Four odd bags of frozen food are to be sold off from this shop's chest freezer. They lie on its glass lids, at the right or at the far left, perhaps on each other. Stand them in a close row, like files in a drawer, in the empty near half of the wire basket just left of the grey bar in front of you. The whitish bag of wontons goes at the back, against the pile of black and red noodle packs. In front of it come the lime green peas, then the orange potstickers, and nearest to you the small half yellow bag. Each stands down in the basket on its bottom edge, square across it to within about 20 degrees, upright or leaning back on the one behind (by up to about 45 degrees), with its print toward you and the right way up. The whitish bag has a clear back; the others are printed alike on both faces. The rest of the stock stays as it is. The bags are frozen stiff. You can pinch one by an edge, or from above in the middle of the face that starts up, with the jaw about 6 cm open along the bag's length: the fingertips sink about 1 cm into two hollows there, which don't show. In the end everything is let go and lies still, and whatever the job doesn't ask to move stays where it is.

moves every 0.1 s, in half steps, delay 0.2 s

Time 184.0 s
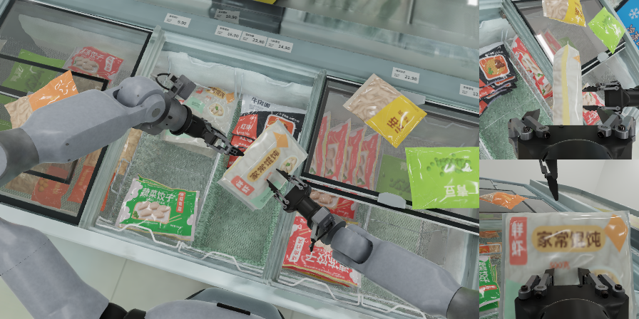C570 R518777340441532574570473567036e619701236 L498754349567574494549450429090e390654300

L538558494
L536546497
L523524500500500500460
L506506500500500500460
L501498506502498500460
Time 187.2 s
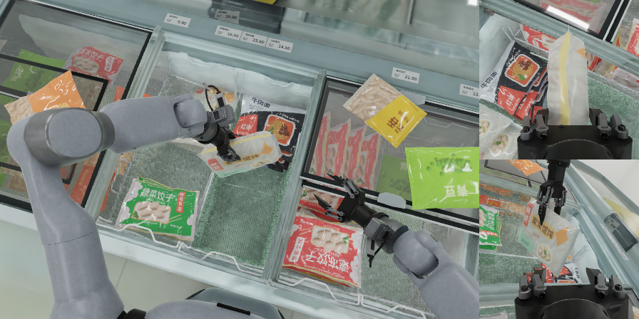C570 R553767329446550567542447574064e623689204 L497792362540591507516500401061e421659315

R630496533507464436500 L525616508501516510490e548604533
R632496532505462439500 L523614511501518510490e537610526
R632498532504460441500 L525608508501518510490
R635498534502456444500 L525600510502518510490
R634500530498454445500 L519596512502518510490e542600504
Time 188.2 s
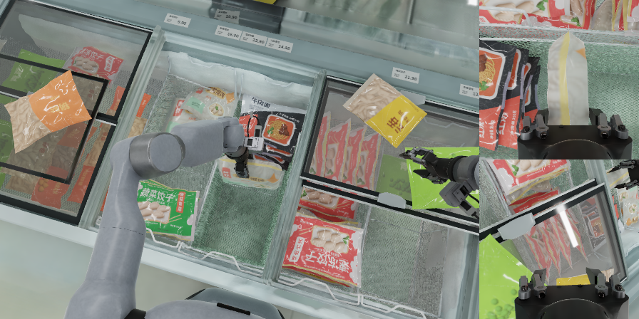C570 R611771344474588540428454553064e616674231 L508844364524597497480502402061e447704323

R738466510473418428500e367514693 L496574509503510503490e513596470
R705458518471418435500e404572659 L506558509
R666466522471426443500e437612623 L502548508502502500490
R600476518478452464500e462588576 L500540506
R540488512492484484500e483542531 L496538507
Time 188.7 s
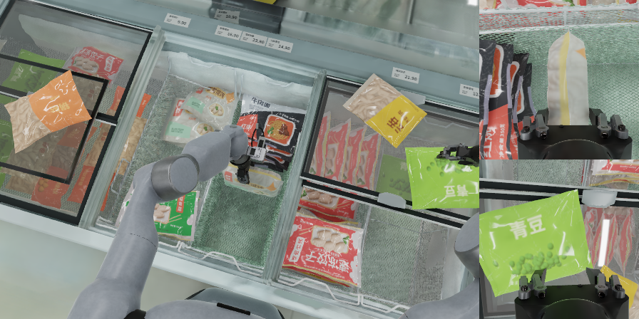C570 R645773346494597522402490515064e596664264 L508862365522598496470502404061e453725316

R515494502500498494500 L495532505
R504498499 L495528505
L496516507e507532480
L497506505e501518489
L497504505
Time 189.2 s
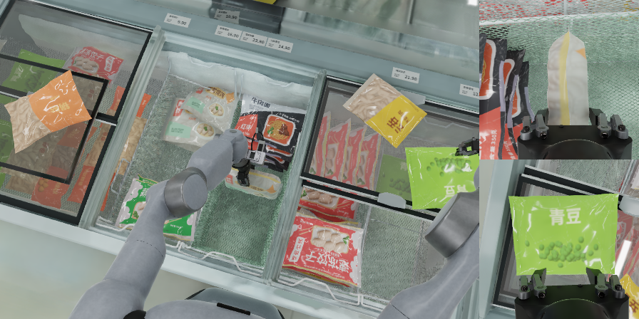C570 R653771348503599516400503502064e591674273 L509870365522598496470502405061e458736310

L495504505
L495504505
L495504503
L495504503
L497504503
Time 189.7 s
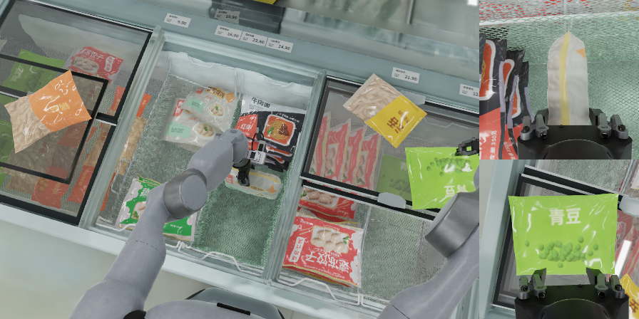C570 R653771348503599516400502502064e591674273 L509870365522598495470502405061e458737309

L495504505
L495504505
L495504503
L495504503
L495504503
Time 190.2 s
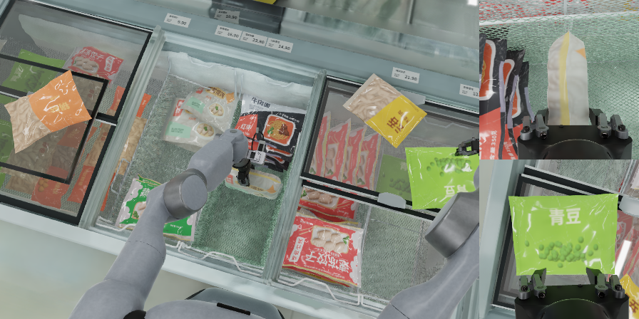C570 R653771348503599516400503502064e591674273 L509870365522598495470502405061e458737309

R500522494 L495502503500498502524
R500544485 L495502503500498502524
R498570476 L498500509502500501520
R499582471 L501500506504502499506
R498578476 L509494520510500498500
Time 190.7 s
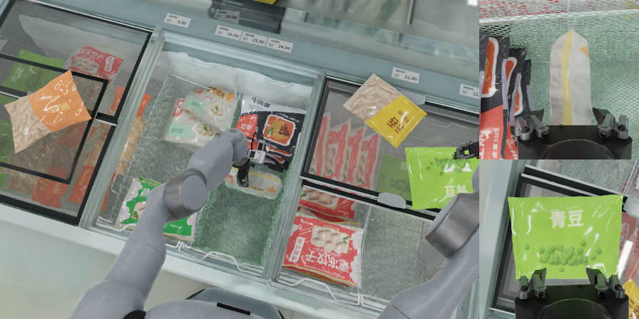C570 R654777347504599516400504501064e591675273 L508870367521598497471503404080e458737310

R496568484e498530509 L510490531512500497500
R499550494e495528512 L513486542516502496500
R504540493 L513484552519500495500
R504524499 L508480549517500496500e485498506
R500516502 L509480545514502497500e488502503
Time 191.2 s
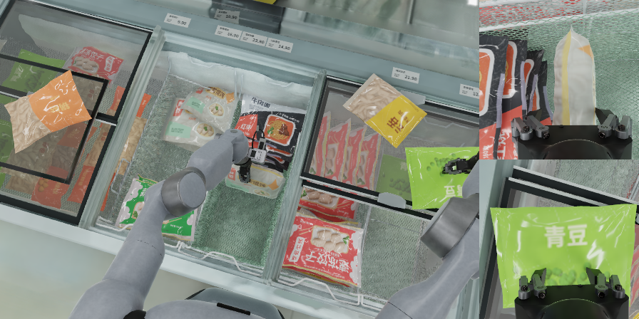C570 R654794343502599516400502502064e592681274 L511868375525597508471515406084e457736311

R499506504502500500460 L517470543509498494500
R501500504502500500460 L511466545505498497500
R502502500500500500460 L504446540503500497500
R501500496498500500465e491502506 L498430540
R501500498500500498466 L489414515
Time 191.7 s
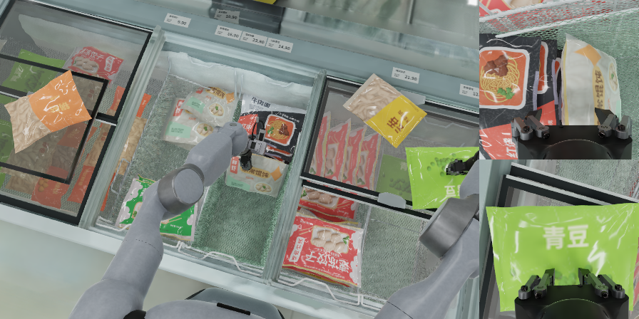C570 R654796343503599516400502501036e592683274 L513861386528595517471525408084e454733312

R503502495500500498466 L490404492
R501502496 L486400454e388404539
L482400430e376414523
L489400408
L486398405
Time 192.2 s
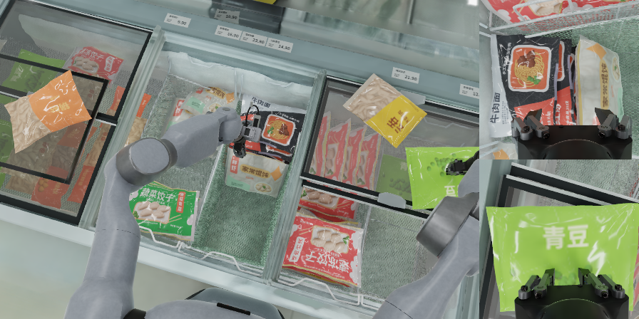C570 R653796343503599517400503501036e591683275 L506839387526594520472527408084e436712322

L477400403
L473402404
Re492506508 L474404406
Re490506509 L474404406
L477418419
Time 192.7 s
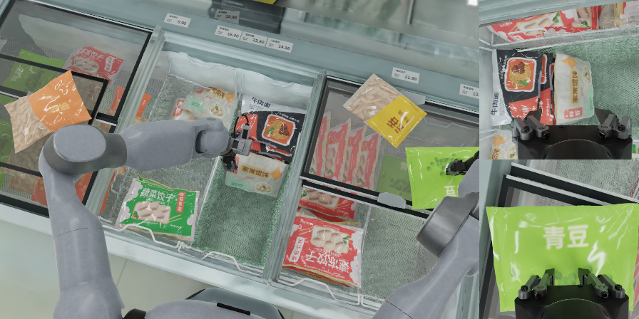C570 R653796343503599517400503502036e591683275 L499814366528594519472527408084e411693320

L481432433
L490464461
L498490484
L499500496
hold
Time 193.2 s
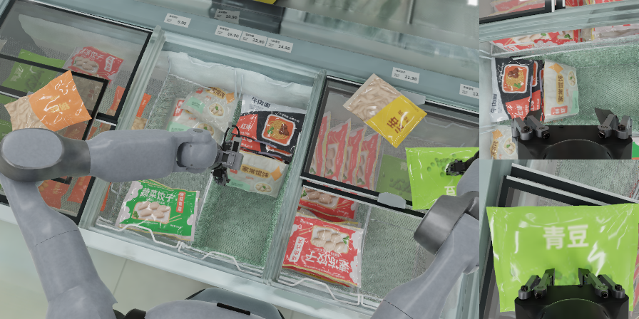C570 R654796343503599516400503501036e590683276 L494798352529594519471527408084e397683315

hold
hold
hold
R498488500 L498476499494488493506
R494476500 L497452497486474485506
R488456503 L498422499477464475500
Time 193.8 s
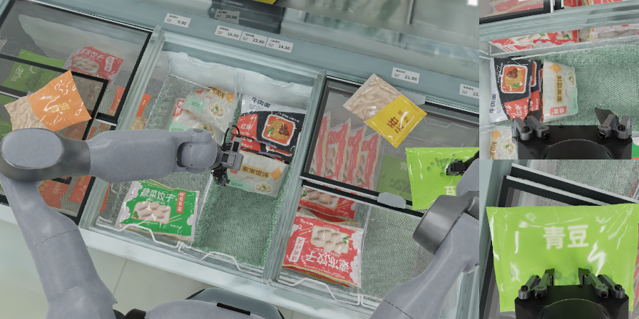C570 R654796343503599516400503502036e590682276 L493797351529594517473525407084e396683314

R483436515 L500408498472458470500e440486460
R479418516 L497398503468454471500e444482459
R474406511 L494398501466454473500
R455408511505508505490 L493398504464456474500
R437414512508516508490 L489402505463456476500
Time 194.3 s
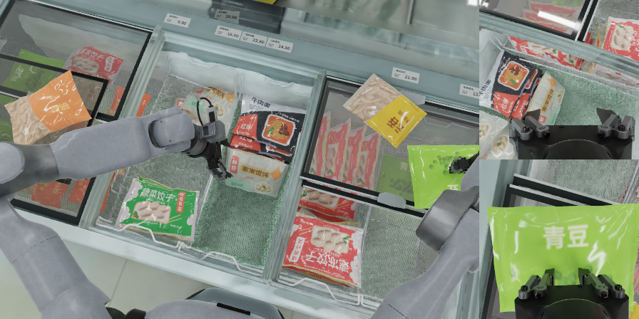C570 R650784341503599515400503502036e587671275 L493777349545589506512500401088e384679306

R405438510513534517490 L485406508460458479500
R381456510517546525490e457408470 L483408506460460481500
R363468504516550529490e459414467 L484424510467466486500e519408468
R364470500514554530490 L485440506473474490500e526416473
R360470501513554534490 L487472505485486498500
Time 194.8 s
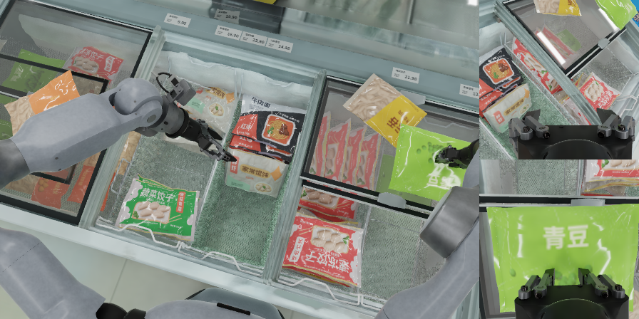C570 R630769342496597524406489531036e579650269 L492752347564577494543458420088e380663297

R358472503511550534490e486438446 L490494509
R362472502509550535490e508444434 Le524468496
R357468507512550540490 Le532458496
R357478507510548541490 L496502501
R364490502506548540490e528482447 L496502501
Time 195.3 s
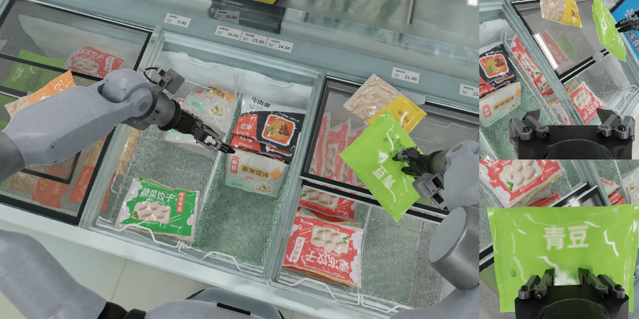C570 R597764341484591538441460570036e574634258 L490746348567574492548449429088e386651294

R364506500503546543490e554500451 Le532464496
R357510505506544548490 Le546450494
R359520505504542547490 L494502501
R362526500500542548490
R362526500498542550490e558554508 Le542460494
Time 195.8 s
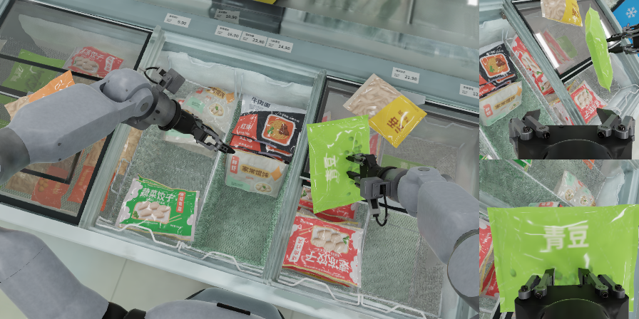C570 R565766342471580552498445583036e580633251 L490746348566575492549450429088e391644294

R362524500499540552490e567570514 Le552452493
R362520502497536554490 L495502503
R364522502495534553490 L499500502
R385516502497530546490 Le542468495
R401510500497522538490e527582532 Le550462493
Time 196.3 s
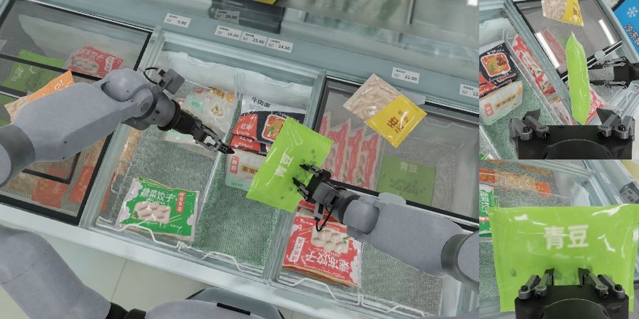C570 R533776341461567563553460575036e592647256 L490746348566575492549450429088e396640293

R444500506499512521490e520550513 L497500503
R478490510504502507490
R495484514
R497484511
R497484511
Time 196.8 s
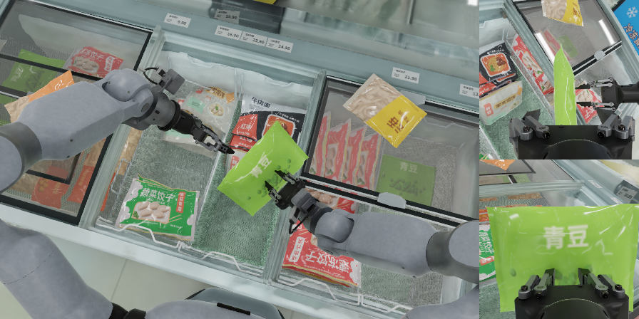C570 R518780340456560567569475568036e596661262 L490746348566575492549449429088e401636293

R497484511
R496486509
R498492507
R499496504
hold
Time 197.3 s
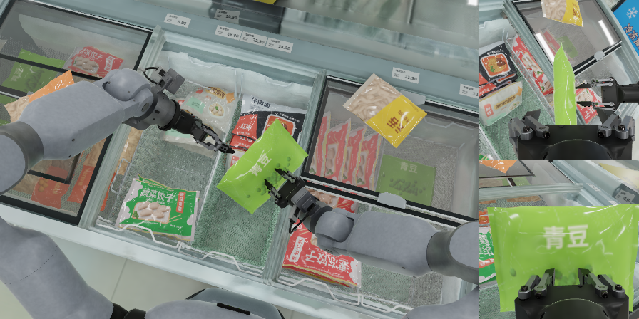C570 R517778341456559568569474567036e596661262 L490746348566575492549450429088e402636293

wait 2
L518522497
L533546494498498499500
L550566485
L558574483
L559570481
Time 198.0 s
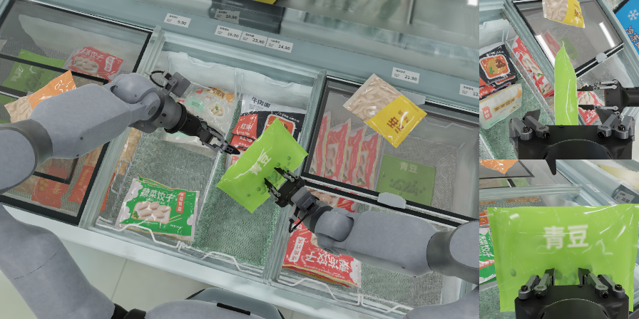C570 R517778341456559568569474567036e596661262 L494752349567574494550449430088e405638296

L556566484
L547554488
L539546490
L521526495498500500460
L509510496498500500460e496514507
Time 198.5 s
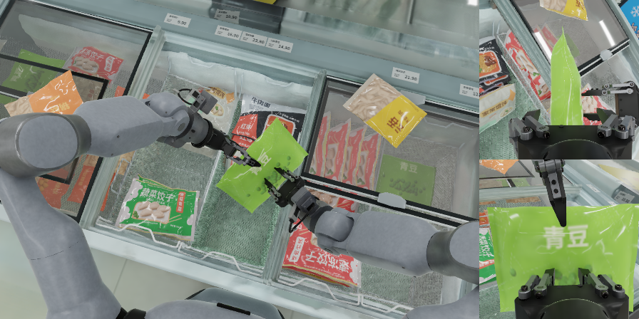C570 R517778341456559568569474567036e596661262 L508767346567574493549449430088e415645306

L502502500500500500460e490508502
L501500498500502498460
L503500495498502499460
L500502494498500500460
L500502494500500500460
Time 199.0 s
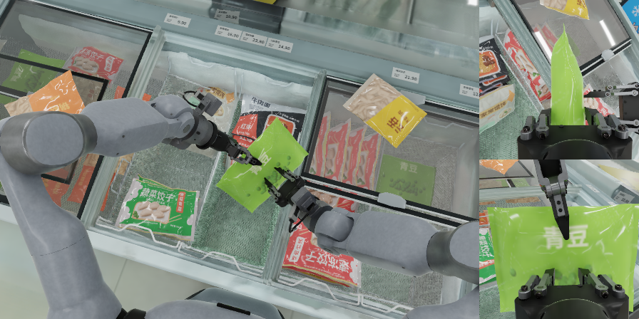C570 R517778341456558568569474567036e596661262 L509769346567574493549449430051e416647308

L501500496
L501500496
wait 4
R500500500500500500522
R500500500500500500522
R500500500500500500519
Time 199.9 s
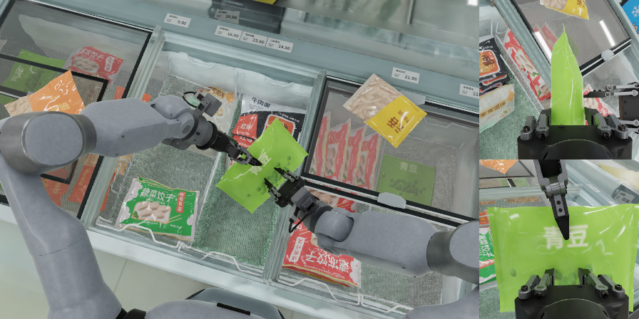C570 R517778341456559568569474567036e596661262 L509769346567574493550449430051e415647308

R504504499498502499506 L502496501
R506504499 L502496501
R504504499 L502498501
R504504499
R505502495
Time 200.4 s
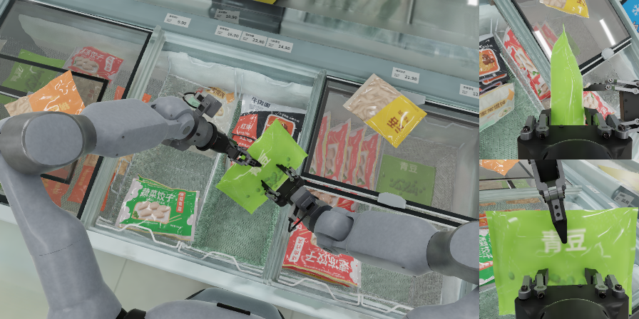C570 R517777341456558568570474567056e596660262 L509770345566574492549449430050e416647308

R508500492
R519488479 L494506501505504503490
R528480466 L486514503510510506490
R547466451 L465536507526520514490
R566454444 L443554512538528521490
R585458470500494485508 L436562506541534525490
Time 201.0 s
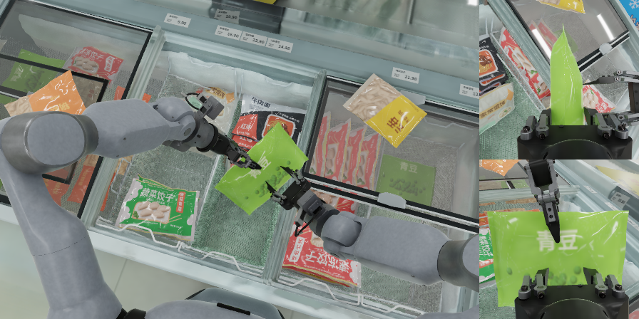C570 R522773337456558568570474567056e599657255 L508772344564576492545454424049e417647308

R596464496503488470508e514458416 L434564507542538526490e515496500
R606474545506484451506e485456467 L442572507536538526490e519510512
R606488576505480439500 L455576509529536524490
R603490589504474433500 L480594509516528521490
R608492590502472434500 L500608515506522515490
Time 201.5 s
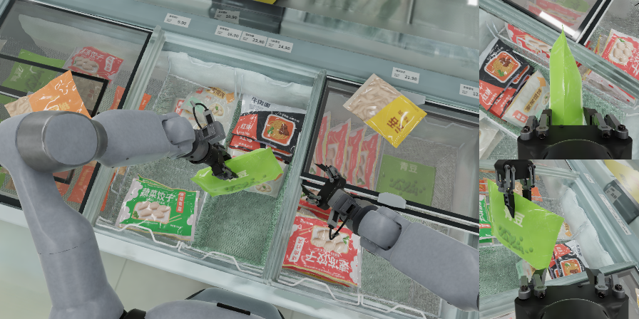C570 R545765338466568565552456573064e601646239 L494788345545589502520492402047e423648310

R610494592498470435500e439480559 L516616523501520512490e534602553
R610498592493470434500e440494565 L523616525499518511490e525616549
R607496595490468436500 L532608527496520509490
R604496593486466437500 L528604528497526511490
R612498593482466438500 L525598535501532510490e542614520
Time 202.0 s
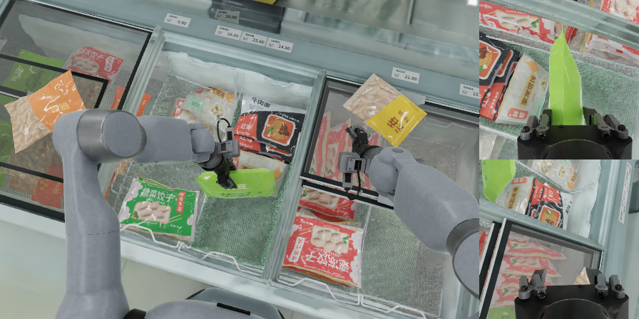C570 R571764360494581558496442581064e583639255 L496816345533594494499494400046e435668320

R612500591478466439500e467558574 L520596536501536510490e530622513
R612498593477464442500e487578571 L519590532500530506490
R603498596475464449500 L520586528503528503490
R587496583476470455500 L510584524505526505490e526602489
R579496569482478461500e487594553 L501586520507524504490e514606484
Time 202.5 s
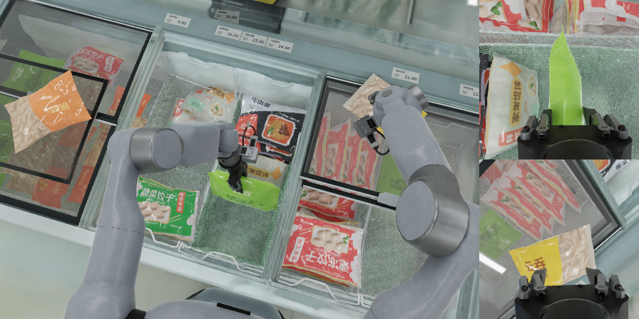C570 R598764383523587543442476578064e571649274 L502840348521596481469488406046e448696323

R547498538490490478500e514560521 L508578516504518501490
R512502514 L510570514504516501490
L505558519506510500490
R501502498 L495550520505504503490e500568477
R501504496e521506493 L492542518e494564477
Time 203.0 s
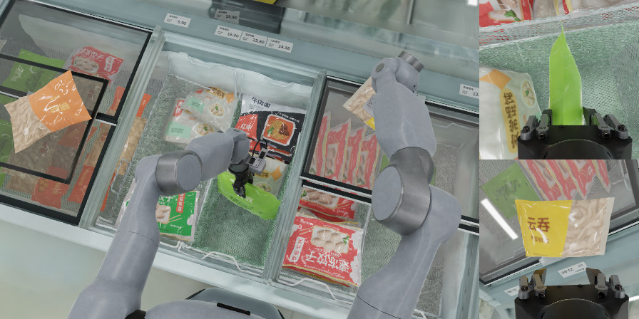C570 R610764394537585538430499571064e568665284 L505860348515597479452488413046e456719318

R501504496e527508491 L500538515
R496504499 L498530515
L497526513
L496514516
L495512514
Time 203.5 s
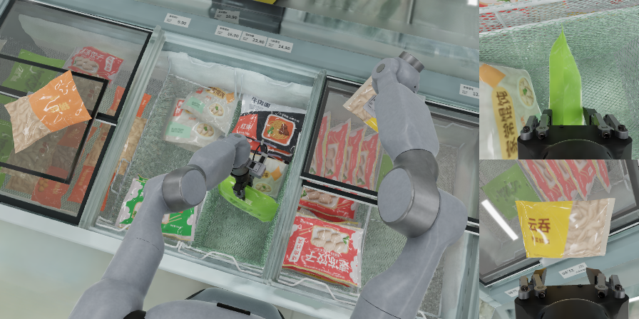C570 R610764394537585538430499571064e571665283 L504869349514597478451488414046e457732313

L495510512
L495510512
L495508512
L495508512
L495508512
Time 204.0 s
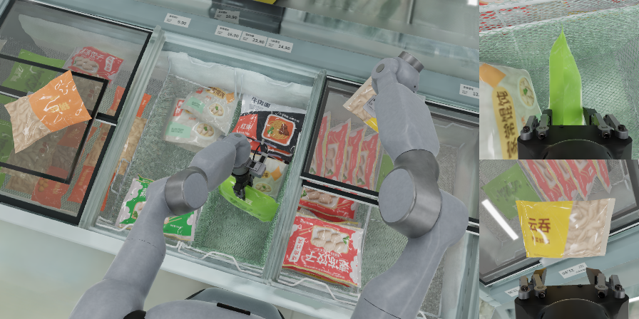C570 R610764394537585538430499571064e571666283 L504870349514597478450487414046e458734311

L495508512
L495508512
L495508512
L495506512
L495506512
L495506512
L495506512504500499515
L495504512504500499515
L498502515506500500512
L500498515
L509492529506500499500
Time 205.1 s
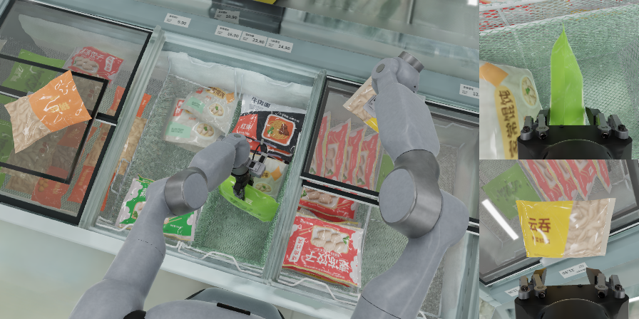C570 R611764394537585538430499571064e571666283 L505870350514597480451489414057e458734311

L515494544509500496500e504514491
L517486549512500497500
L519476551509498496500
L511458551507500496500
L505446550508500498500
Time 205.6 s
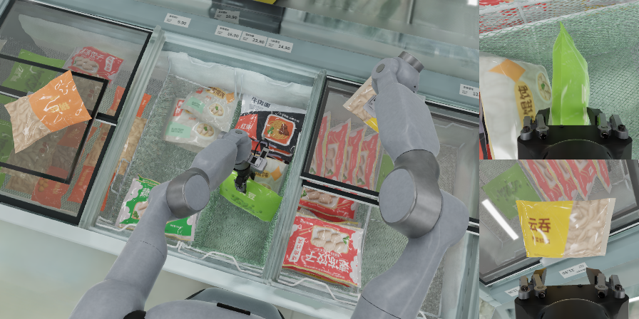C570 R611764394537585538430499571064e571666283 L507868358515598486451495413059e459734311

L495426538
L491410523
L484394500e412396551
L481386484e395396541
L493374463498500492500
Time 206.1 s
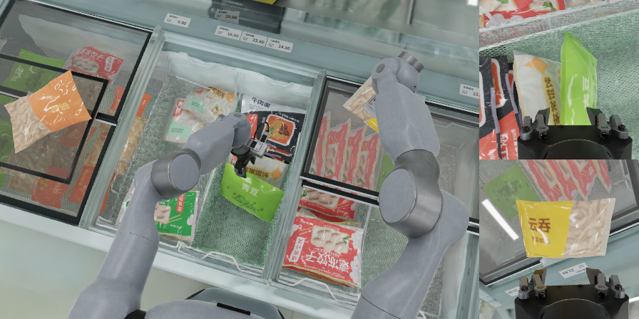C570 R611764394537585538430499571064e571666283 L505851367515598490451499413059e452719318

L486372454
L475372451
L475372451
L472374455e407428484
L467378459502504500500e405442477
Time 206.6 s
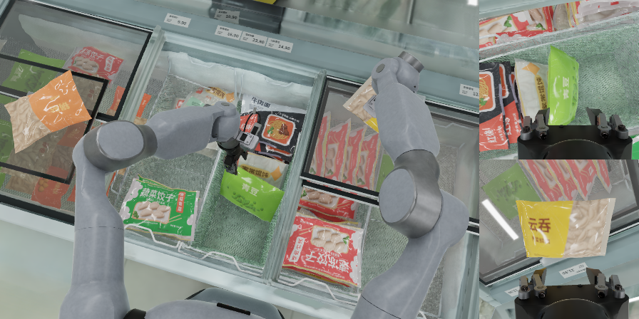C570 R611764394537585538430499571064e571666283 L498820359517598490452500412059e427693323

L449396480506508500500
L429410497513510503500
L399430517518510506500
L384442523518514508500
L379448529518514508500e399486443
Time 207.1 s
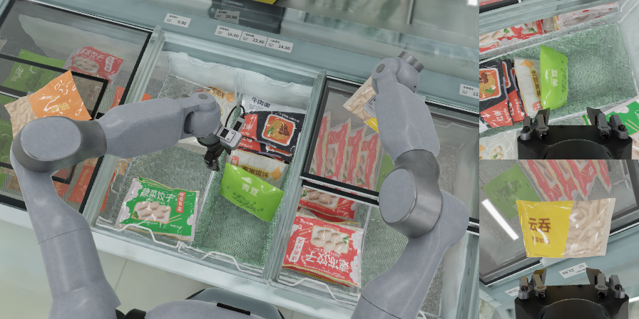C570 R611764394537585538430499571064e571666283 L484794354514599496447504415059e405677316

L380446531520514507500e395500438
L388444529520512505500
L388444529518514508500
L383448528519514510500
L382448530519512510500e419530424
